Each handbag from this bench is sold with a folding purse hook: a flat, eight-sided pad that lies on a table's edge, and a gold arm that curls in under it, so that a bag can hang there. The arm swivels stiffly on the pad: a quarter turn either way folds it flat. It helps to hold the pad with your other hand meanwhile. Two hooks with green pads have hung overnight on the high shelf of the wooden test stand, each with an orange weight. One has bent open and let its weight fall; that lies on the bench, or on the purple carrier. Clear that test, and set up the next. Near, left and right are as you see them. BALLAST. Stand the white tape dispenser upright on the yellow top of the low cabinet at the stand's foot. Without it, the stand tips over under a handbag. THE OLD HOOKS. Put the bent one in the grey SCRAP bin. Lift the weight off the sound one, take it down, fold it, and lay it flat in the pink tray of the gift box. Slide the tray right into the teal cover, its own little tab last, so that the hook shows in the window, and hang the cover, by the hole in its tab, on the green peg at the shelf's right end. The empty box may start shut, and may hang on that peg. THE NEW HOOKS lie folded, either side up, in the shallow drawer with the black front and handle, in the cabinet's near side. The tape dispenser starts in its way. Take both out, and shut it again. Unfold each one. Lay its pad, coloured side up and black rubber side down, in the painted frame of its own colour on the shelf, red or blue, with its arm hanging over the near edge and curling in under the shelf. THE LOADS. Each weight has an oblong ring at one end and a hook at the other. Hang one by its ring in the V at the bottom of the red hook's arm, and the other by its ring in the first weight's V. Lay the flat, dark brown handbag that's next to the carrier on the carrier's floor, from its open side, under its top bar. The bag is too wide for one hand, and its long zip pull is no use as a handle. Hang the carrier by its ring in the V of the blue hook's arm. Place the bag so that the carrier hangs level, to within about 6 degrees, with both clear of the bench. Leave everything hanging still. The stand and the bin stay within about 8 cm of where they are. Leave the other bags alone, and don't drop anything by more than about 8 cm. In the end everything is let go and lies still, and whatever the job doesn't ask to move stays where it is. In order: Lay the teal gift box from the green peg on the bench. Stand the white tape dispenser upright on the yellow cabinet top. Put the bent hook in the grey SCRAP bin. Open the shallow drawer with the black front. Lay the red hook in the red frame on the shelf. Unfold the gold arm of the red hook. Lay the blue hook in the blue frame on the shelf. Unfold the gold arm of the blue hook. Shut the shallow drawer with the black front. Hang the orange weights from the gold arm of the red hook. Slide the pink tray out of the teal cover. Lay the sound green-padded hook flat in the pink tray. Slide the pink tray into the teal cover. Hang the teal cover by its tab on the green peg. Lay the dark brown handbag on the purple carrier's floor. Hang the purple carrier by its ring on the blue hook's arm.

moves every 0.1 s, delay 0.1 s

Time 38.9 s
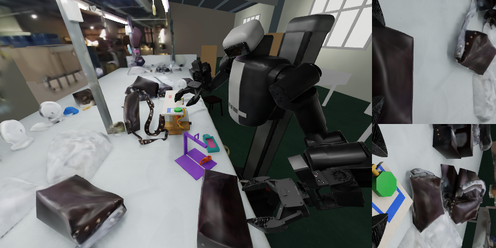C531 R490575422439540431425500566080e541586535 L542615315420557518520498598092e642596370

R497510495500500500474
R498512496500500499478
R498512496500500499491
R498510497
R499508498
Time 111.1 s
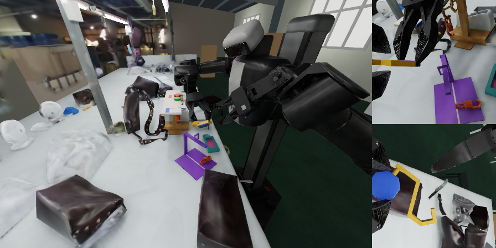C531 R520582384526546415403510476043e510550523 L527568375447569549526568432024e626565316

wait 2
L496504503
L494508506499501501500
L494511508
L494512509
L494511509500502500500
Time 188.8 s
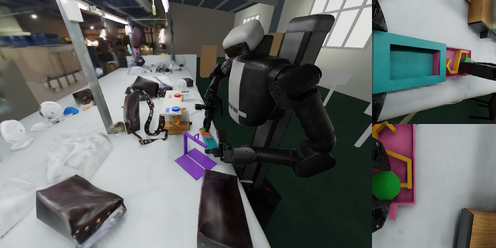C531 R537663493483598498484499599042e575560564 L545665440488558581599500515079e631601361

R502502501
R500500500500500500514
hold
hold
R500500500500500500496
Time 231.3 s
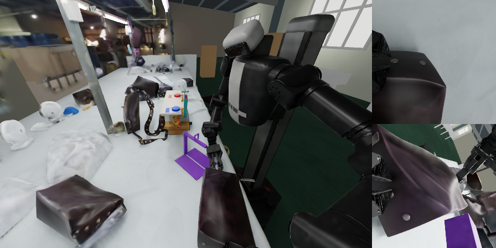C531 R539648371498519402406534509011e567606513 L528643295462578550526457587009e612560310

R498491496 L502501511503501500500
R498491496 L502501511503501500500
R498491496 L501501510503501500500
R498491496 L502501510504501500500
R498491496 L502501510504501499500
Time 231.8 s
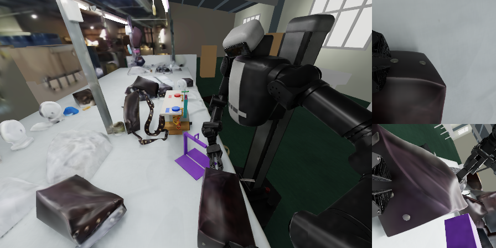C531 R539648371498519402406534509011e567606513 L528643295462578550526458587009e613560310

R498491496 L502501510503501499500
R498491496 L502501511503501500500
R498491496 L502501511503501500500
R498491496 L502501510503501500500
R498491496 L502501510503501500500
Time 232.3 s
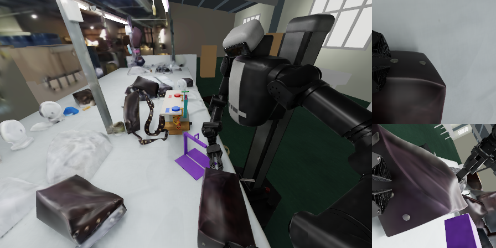C531 R539648371498519402406534509011e567606513 L528643295462578550526457587009e612560310

R498491496 L502501510503501500500
R498491500498502500500 L499501515503502500500
R498491504498503500500 L496500519503503500500
R499490506498503500500 L496501522504504499500
R500490507498503501500 L496501523504504499500
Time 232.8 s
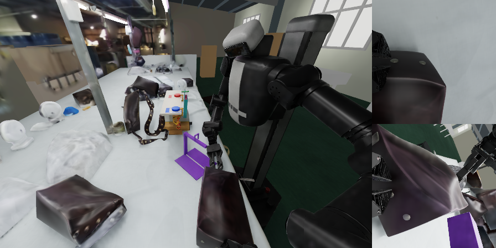C531 R539649374496520402407534511011e568606515 L526643297463578550528457586009e612560310

R500490507497504501500 L496501523503504499500
R499491506497504500500 L496501523503504500500
R499491506498503500500 L496500522503504500500
R498490506498503501500 L496501522503504499500
R499490507498503501500 L496501523503504499500
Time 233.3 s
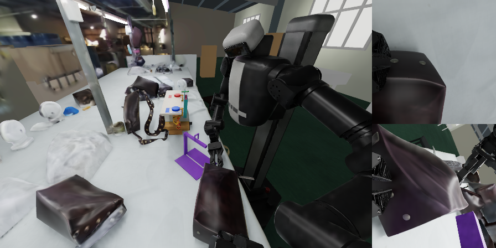C531 R540649379490520402407533516011e572605519 L523643303466578552532458585009e610560310

R499490506497503500500 L496501523504504499500
R499490506497504500500 L497501523504504500500
R498491507498504500500 L497501523503504499500
R499491507498503501500 L497501523503504499500
R498490507498503501500 L497501523503504499500
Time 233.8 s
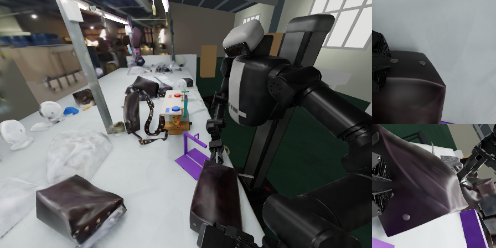C531 R541648384486520403408534520011e575603523 L519643309469578554536457583009e607561310

R498491506498504500500 L497502522503503499500
R498491507497504500500 L497502523503504499500
R498491507497503501500 L497502523503504499500
R498492507498503501500 L498502523503504499500
R498492507498504501500 L498502523503504500500
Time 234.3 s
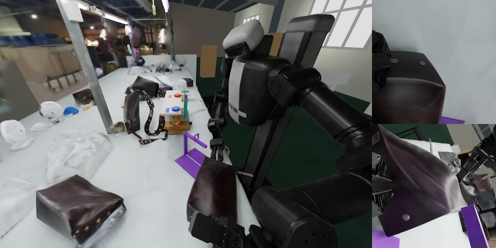C531 R541648388481519404409534524011e577602527 L516643315471578555540457581009e605562310

R498491507498504501500 L497502523503504499500
R498491507498503500500 L497502523503504499500
R497491507498503500500 L497501523503504499500
R497492507498504501500 L498501523503504499500
R497492507498504501500 L498501523503504499500
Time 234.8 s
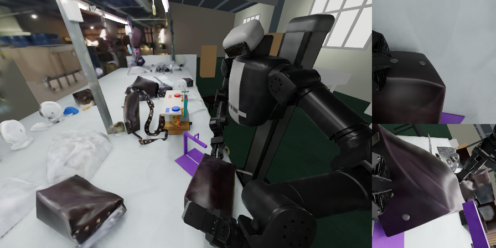C531 R541648393477519405410534529011e580600530 L513643320474578556544458579009e602564311

R498492507498503501500 L498502524504504499500
R497492507498503501500 L498502524504504499500
R497492507498504500500 L498501524503504499500
R497491507498504500500 L498501524503505499500
R497491507498504501500 L498501524503505499500
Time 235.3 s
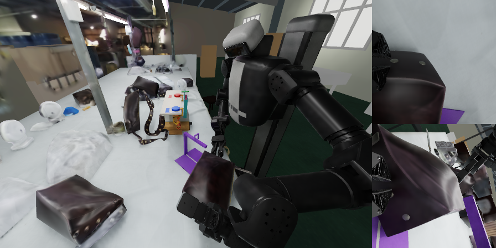C531 R542648397472519406412534533011e582598533 L510643326476578558548458577009e599566312

R497492507498504501500 L498501524503504499500
R497492507498503501500 L498501524503504499500
R497492507498503501500 L498501524503504499500
R496492508498504501500 L499501524503504498500
R497492507498504501500 L499501524503504498500
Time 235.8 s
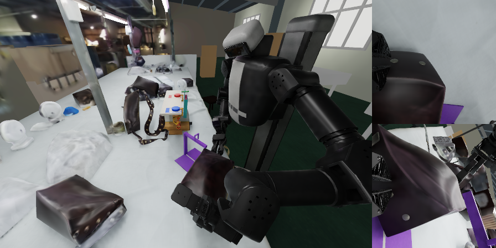C531 R542648401468519407413534537011e584597535 L507643332479578558550458575009e596568313

R497492507498503501500 L499501524503505499500
R497492507498503501500 L499501524503505499500
R496492508499504501500 L499501524503504499500
R496493508499504501500 L499501524503504499500
R496492507498504501500 L499501524503505499500
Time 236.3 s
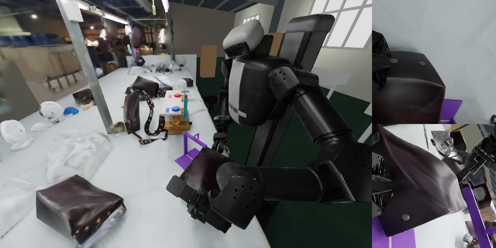C531 R543648406464519409415533541011e586595537 L504643338481578559554458573009e593570314

R496492507498504501500 L499501524503505498500
R497494508498503501500 L499501525503504498500
R496494508498503501500 L499502525503504498500
R496494508499504501500 L499501525503505499500
R496494508499504501500 L500501525503505499500
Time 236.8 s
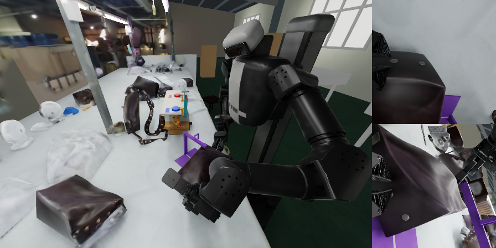C531 R543648410459519411417533545011e588593539 L501643344484578560557458570009e588572315

R496493508498504501500 L500501524503504498500
R496493508498504501500 L500501524503504498500
R496494508499503501500 L500501525503505498500
R496494508499503501500 L500501524503505498500
R495493508499504501500 L500501524503504498500
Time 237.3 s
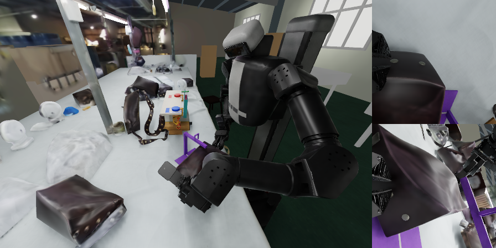C531 R543648414456519412419533548011e590591540 L498643351488578561561458567009e584574317

R496493508498504501500 L501501523503504498500
R496493508498504501500 L501501524503504498500
R495494508499504501500 L500501524503505498500
R495495508499504501500 L500501524503505498500
R495494508498503501500 L501501524503504499500
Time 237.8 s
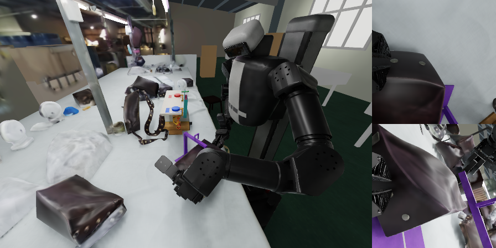C531 R543648418451519415422534553011e592590542 L495643357491578562564457564009e579575320

R496494508499503501500 L501501524503504499500
R495494509499504501500 L501501524502505498500
R496493508498504501500 L501501524502505498500
R495494508498504501500 L501501523503504498500
R495495508499504501500 L502501523503504498500
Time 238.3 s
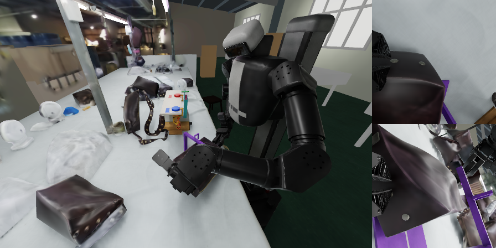C531 R543648422447519417425534556011e594588543 L492643364493578562567457561009e574576322

R495494508499504501500 L501501524503505498500
R495494509499503501500 L501501524502505498500
R495495509499503501500 L502501524502505498500
R495495509499504502500 L502501523502504498500
R495495508499504502500 L502501523503504498500
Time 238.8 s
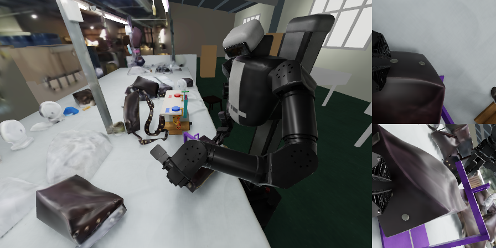C531 R543648427443519420427533560011e595587544 L490643370496578562570457558009e570577325

R495495504499503501500 L504501518503503498500
R495494504499503501500 L504500517502504498500
R494493505498503501500 L503500518502504498500
R494493505498503501500 L503501518502503498500
R494495505499503501500 L504501517502503498500
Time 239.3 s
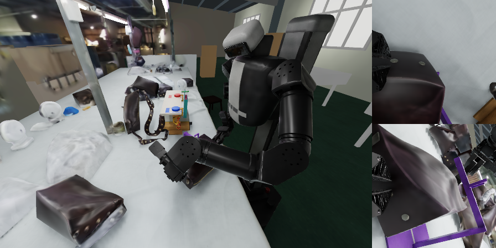C531 R543648429441519422429534562011e596586544 L488643374498578562571457556009e567578327

R495495505499503501500 L504501517502503498500
R495494505499502501500 L504501517503504498500
R495494504 L505501516503503497500
R494493504498502502500 L505501515502503498500
R493493503498503502500 L505500514502503498500
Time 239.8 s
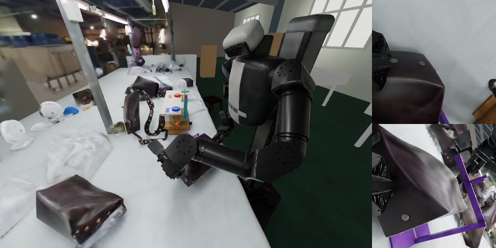C531 R544648431440519423430534563011e597586544 L487643377500578563572457554009e565578329

R494495503499503501500 L505501514502503498500
R494494503 L505501514502503498500
R495494503 L505501513502503498500
R494493502 L505500513502502498500
R494494502 L505500512502502498500
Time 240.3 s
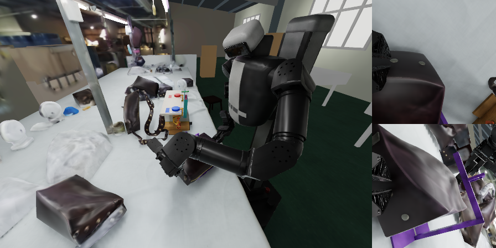C531 R544648432438519424431533564011e598585544 L486643379501578563573457553009e563578330

R494494502 L506500512502502498500
R494494503498502501500 L506501512502502499500
R494494503499502501500 L506501512502502498500
R494495502 L506501512502503498500
R494494502499502501500 L506500512502503498500
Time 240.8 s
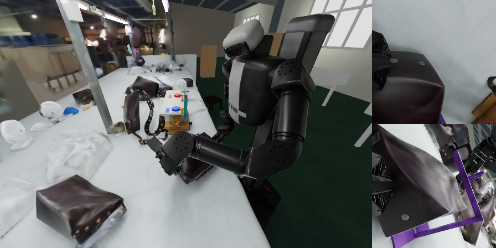C531 R543648433438519424432534565011e598585545 L486643381501578562574457552009e562578330

R494494502498502502500 L506501512502502498500
R494494502498502502500 L505501512502502498500
R494494501 L505501512502502498500
R494494502 L506500512502503498500
R495494502 L506500511502503498500
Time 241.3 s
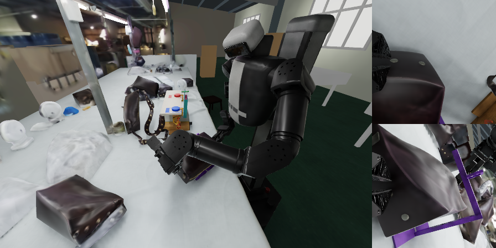C531 R543648433437519425432534565011e598585544 L485643382502578562574457552009e561578331

R494494502 L506501511502502498500
R494494501 L507501510502502498500
R494494501 L507501509502502498500
R494494501 L507501509502502498500
R494494501 L507501509502502498500
R494494500 L507500509502502498500
R494494500 L507500509502501498500
R494494500 L507500509502501499500
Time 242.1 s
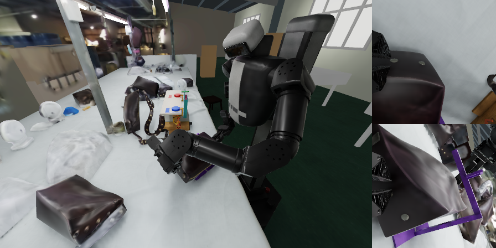C531 R543648433437519425432534565011e598585544 L485643382502578562574457551009e561578331

R494494500 L507500509502502499500
R494494501 L507501509503502498500
R494494500 L507501509503502498500
R494494500 L507501509502502498500
R495494500 L507500509502502498500
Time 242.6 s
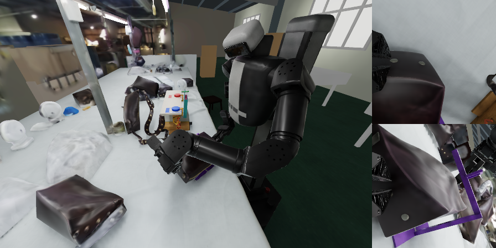C531 R543648434437519425432534565011e598585544 L485643382502578563575457551009e561578332

R495494500 L507500509502502498500
R494498502 L507504511502501498500
R494502504 L507509512502501498500
R494504503 L507510511502502498500
R493503501 L506509509502502498500
R493501500 L506507508502501498500
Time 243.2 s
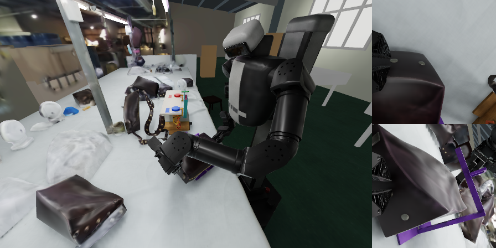C531 R543651434437519425432534565011e598586543 L485646383502578563574457551009e561579332

R494499500 L507506509502501498500
R494497500 L507505509502502498500
R494496500 L506504509502502498500
R497498502 L504503506
R499500504 L501501504
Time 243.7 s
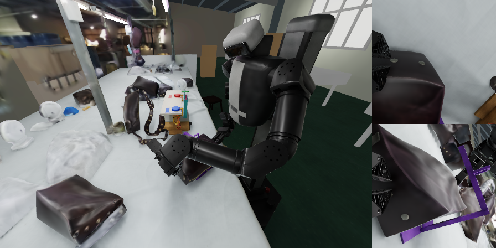C531 R543652435437518425432534565011e599587542 L485648383503578563574456551009e560580333

R503501506 L498501501
R505502507 L494501498
R507500507500501500517 L494497496500500500518
R507497506501501499517 L494493496500500500518
R505496506501501499514 L495491496500500500514
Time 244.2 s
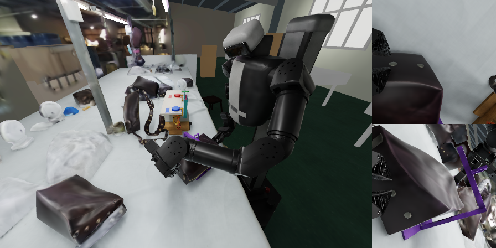C531 R546652438435517426433534566024e600586543 L483646382505576564574454549025e558578334

R504496505500500500505 L495492496500500500505
R503496505 L497493497
R503497504 L497495496
R503497504 L497495496
R503497504 L498496497
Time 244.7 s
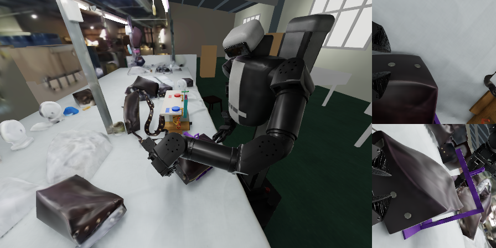C531 R547650439436517425433534566027e600585544 L481643381505576565574454549027e557576334

R502497504 L498496497
R502497504 L498497497
R501497504 L498497497
R501498503 L499497498
R501498503 L499497499
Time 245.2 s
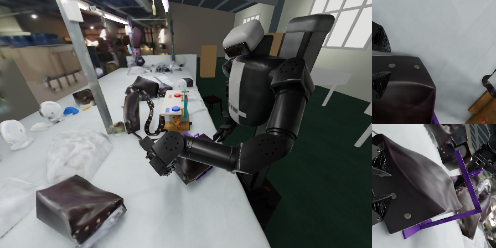C531 R548649440436517425433534566027e600584545 L480641380505576565574454549027e556575333

R501498503 L499498498
R501498503 L499498498
R501498503 L499498499
R501498503 L499498499
R500498503 L499498498
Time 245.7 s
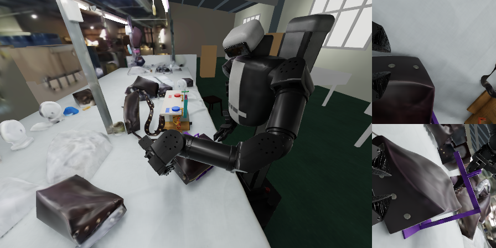C531 R549648440436517425433534566027e601583546 L479639380505576565574454549027e555574333

R500498503 L499499498
R501498503 L499498498
R501498503 L499498499
R501498503 L499498499
R500498503 L500499499
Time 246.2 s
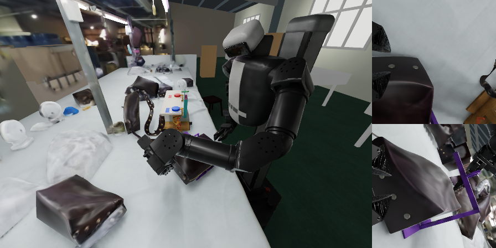C531 R550648441436517425433534566027e601582546 L479638379505576564574454549027e555574333

R500498502 L500499499
R500499502
hold
hold
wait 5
L502499501501499499500e501500498
